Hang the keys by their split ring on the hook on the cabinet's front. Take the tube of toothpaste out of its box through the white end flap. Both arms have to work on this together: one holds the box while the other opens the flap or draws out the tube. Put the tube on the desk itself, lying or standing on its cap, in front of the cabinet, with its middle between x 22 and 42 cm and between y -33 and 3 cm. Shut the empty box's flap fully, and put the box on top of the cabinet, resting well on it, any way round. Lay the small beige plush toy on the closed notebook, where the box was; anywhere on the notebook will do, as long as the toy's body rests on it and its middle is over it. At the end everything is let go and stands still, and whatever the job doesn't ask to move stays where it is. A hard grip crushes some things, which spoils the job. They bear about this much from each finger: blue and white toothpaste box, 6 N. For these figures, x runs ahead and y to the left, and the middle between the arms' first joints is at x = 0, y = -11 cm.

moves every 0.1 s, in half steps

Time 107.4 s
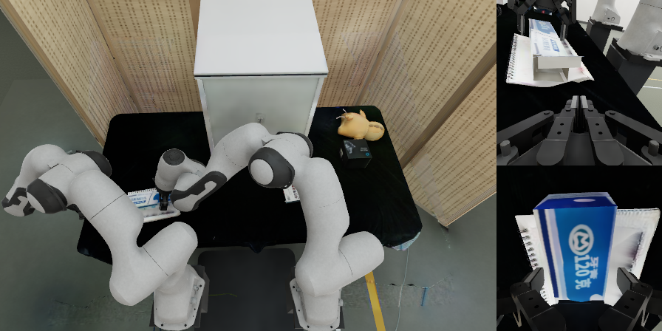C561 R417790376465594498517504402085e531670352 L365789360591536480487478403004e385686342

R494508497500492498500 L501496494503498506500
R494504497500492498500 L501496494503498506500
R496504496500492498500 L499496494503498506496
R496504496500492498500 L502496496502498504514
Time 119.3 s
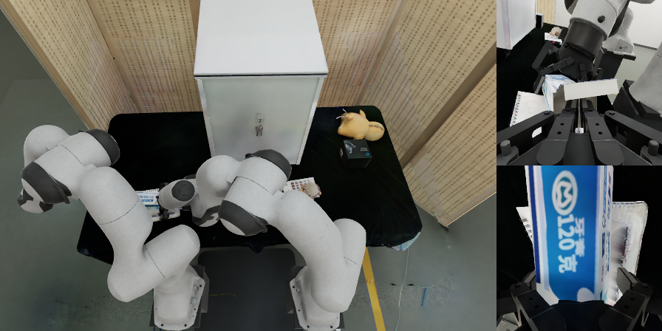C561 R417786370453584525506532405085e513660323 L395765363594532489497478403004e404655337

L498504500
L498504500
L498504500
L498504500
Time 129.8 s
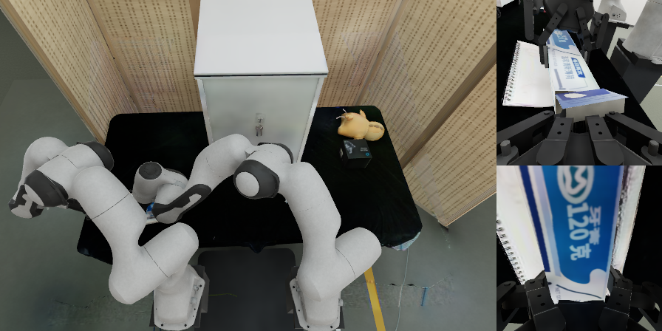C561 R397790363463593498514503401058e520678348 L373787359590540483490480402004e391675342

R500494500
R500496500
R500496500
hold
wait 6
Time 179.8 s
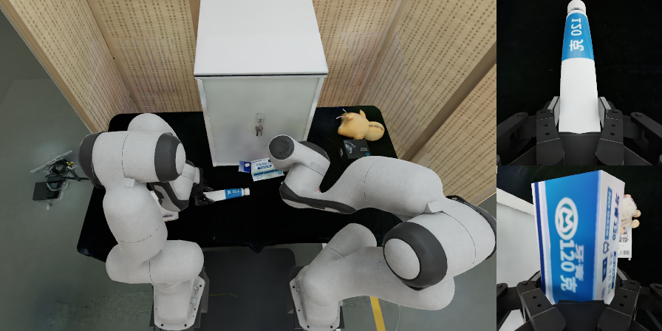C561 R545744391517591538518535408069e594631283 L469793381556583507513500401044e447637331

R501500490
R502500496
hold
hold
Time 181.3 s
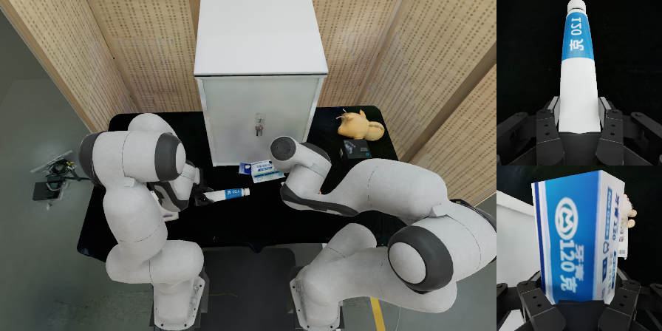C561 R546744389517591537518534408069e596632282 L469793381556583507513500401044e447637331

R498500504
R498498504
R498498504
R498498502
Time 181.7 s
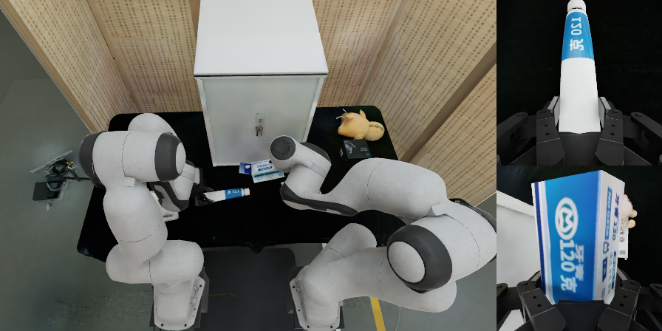C561 R546744390517591537518534408069e596632283 L469793381556583507513500401044e447637331

hold
hold
hold
R498470496 L498500502500500500525
R499440490 L498500502500500500525
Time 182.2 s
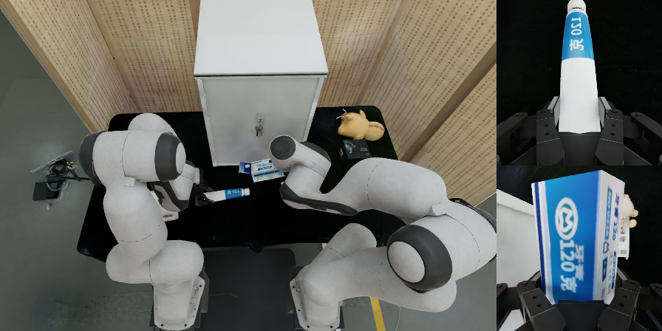C561 R545743390517591537518534408069e596632282 L469794381556583507513500401049e447637332

R500414484 L498498502500500500525
R504422481 L498498502500500500516
R503414475 L498498500500500500507
R503410472
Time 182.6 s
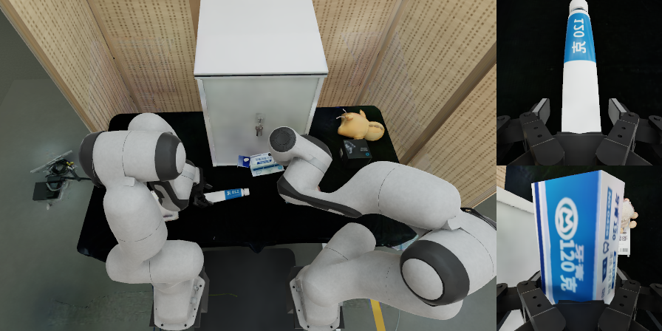C561 R544732390517591538517535408069e601635278 L469793381556583507513500401070e446637332

R499402470
R499416474
R491402475496498504500 L479470496
R485390475493500509500 L459442496
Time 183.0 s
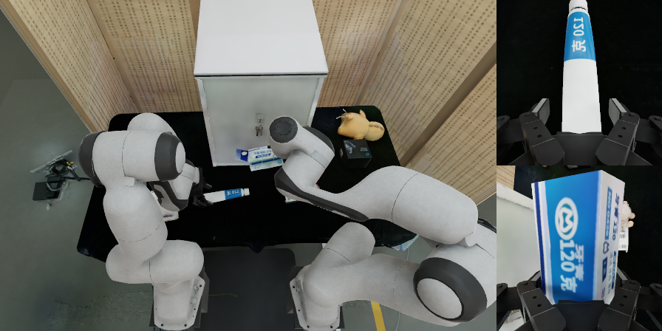C561 R542719388516591538517536408069e606638274 L468793382555583507512500401070e446637330

R473368477493500511500 L445412496
R464354480493500513500 L445388492
R460350480491500513500 L456364487
R458350483491500511500 L468350481
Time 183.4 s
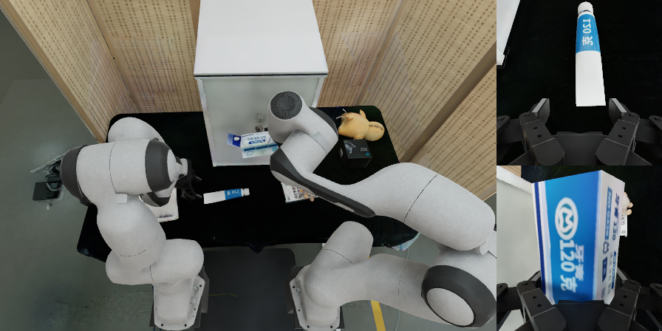C561 R535699387509593536513535407069e609639273 L457780384554584507512501401070e444632318

R458352485491500511500e479486510 L482338482
R456352487489500511500e467480514 L490330483
R456354489489502509500 L494328485
R455356493489502509500 L494330485
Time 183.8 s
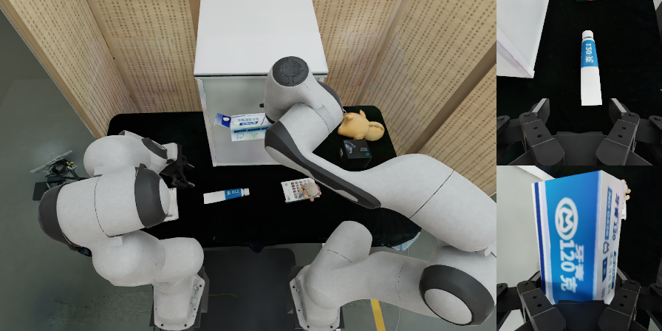C561 R528676385500594534509534406069e606637275 L454757386555583508512501401070e445628296

R453356493489502509500 L492332487
R453356493489500509500 L491334491
R454362503489500507500 L489336493
R457368513489500509500 L487338493
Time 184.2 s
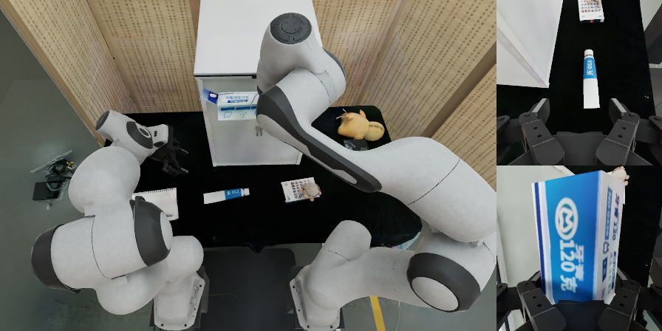C561 R519656385494595532506532406069e600634281 L451733388555583509512503401070e448628280

R465394528489500505500 L489356493
R474418539490500503500 L491376493
R481438546492500501500 L493390493494500501500
R492458535492500499500 L497424488492500499500
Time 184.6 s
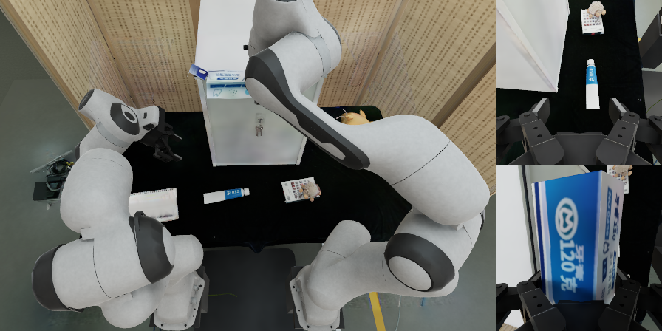C561 R514644391491595530504531405069e591630287 L449714389555583510513503401070e450630273

R497466543494500499500 L497426490492500499500
R498472553494498499500 L495420491492500499500
R499472566494498499500 L493408491492500499500e490504485
R504476552494498499500 L495424491494498501500e490504485
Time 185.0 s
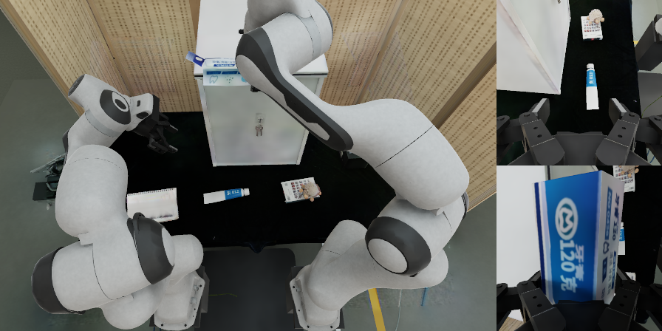C561 R511642400491595530503530405069e584628293 L447703390555583509513503401070e450630273

R503480560494498497500 L495420491494498501500
R499482566496498498500 L499416490494500499500
R499482579 L501406490492500499500
R503482564 L503424490492500499500
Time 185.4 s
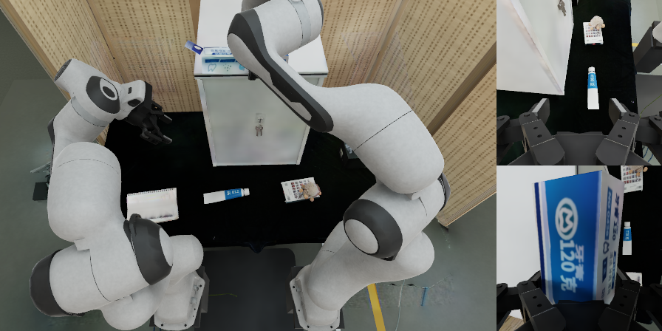C561 R510641410491595529504529404069e575628300 L445692391555583510513503401070e450630272

R502482570 L501422492492502501500
R500480576 L499418494492502501500
R502480588 L498408496492502499500
R506482572 L498426496492500499500
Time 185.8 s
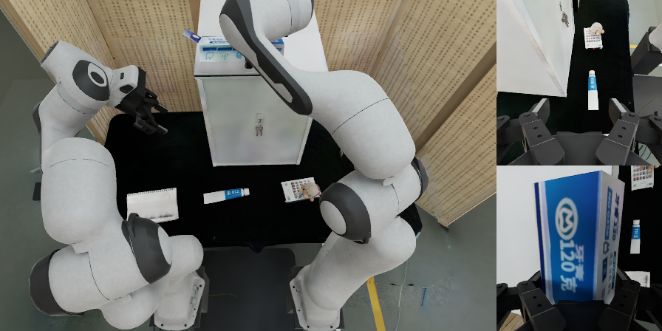C561 R507641421490595529504529405069e567629307 L444680392555583511513504401070e449630273

R509488565 L498426498492500499500
R509490559 L496422498492502499500
R511492559 L496410498490502501500
R515490547 L498428498490502501500
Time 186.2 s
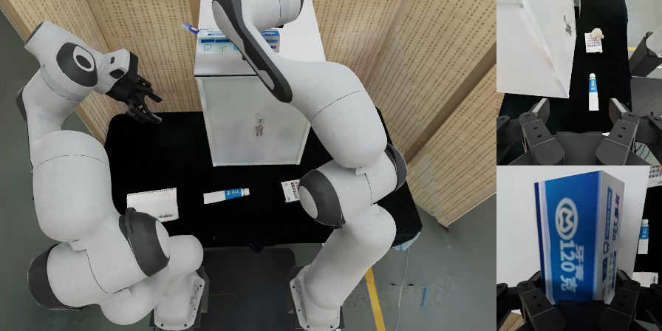C561 R505642431490595529504529405069e559631314 L443668393556582511513504401070e448629275

R520496532 L498424498492502501500
R520502518 L498420500492502499500
R521506508 L496408500492500499500
R523500504 L498426498492500499500
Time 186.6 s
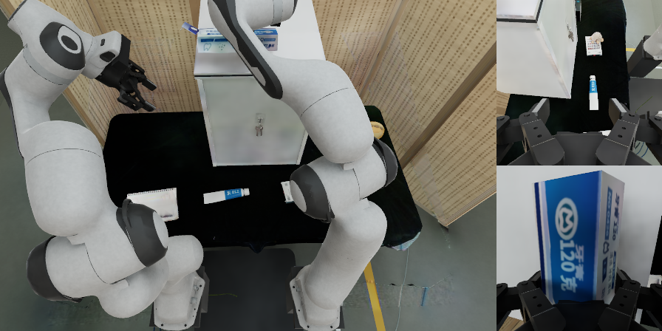C561 R504644434492595529504529404069e556633317 L441657394555583511513504401070e447629279

R524506501 L498422502492500499500
R526512501 L500416502492502499500
R526522501 L501404506492502499500
R528516499 L506396513492502497500
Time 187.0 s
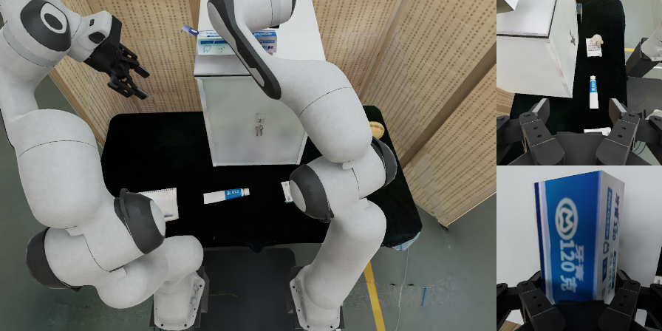C561 R504647435492596528504529404069e555633317 L439646395554583511513504401070e445628284

R528508495 L512394521492502497500
R529498491 L515410523491502495500
R529492491 L524416536496502496500
R529490489 L529418545500504498500
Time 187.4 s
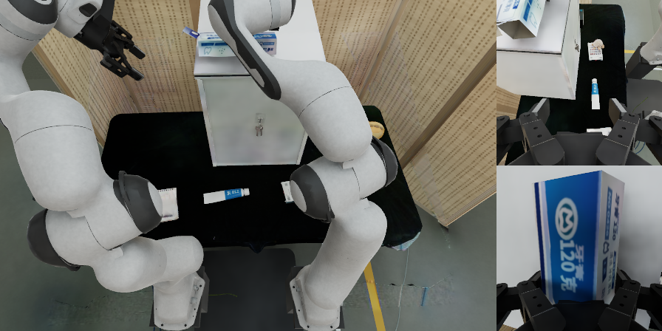C561 R504648435492596528504528404069e556632317 L440633399554584511513504401070e442627293

R527492491 L530430539502504498500
R521494492 L541438546506506497500
R512500497 L548444555510506499500
L553450557510506499500
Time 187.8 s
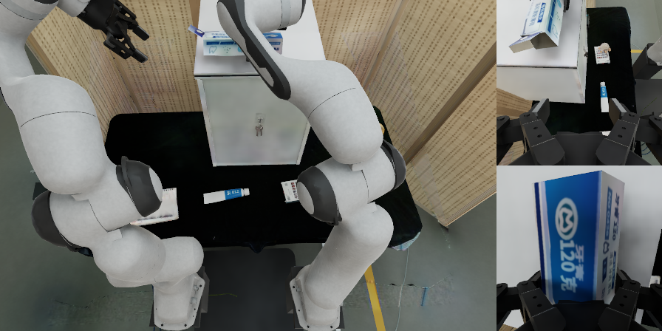C561 R508647434490596528504528404069e559631315 L443626407554583514510510401070e441628301

R496504502 L560460566512506499500
R494504503 L565466575514504500500
R494500503 L567472577516504500500
R496498502 L557476560512502499500
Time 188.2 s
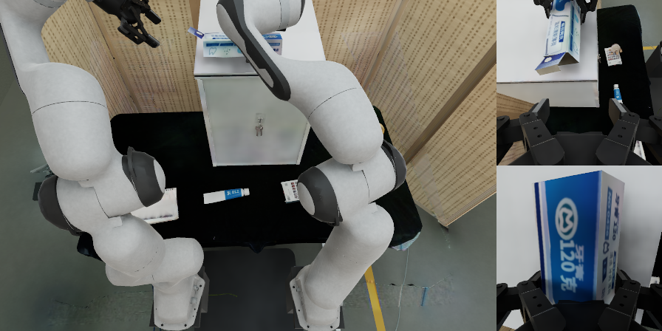C561 R508648434491596528505528404069e559631315 L450623418553583519507518402070e441629308

R498498504 L552478551510502497500
R500498504 L545478541508502497500
R500498504 L542478538508502497500
R500498504 L540480532508502497500
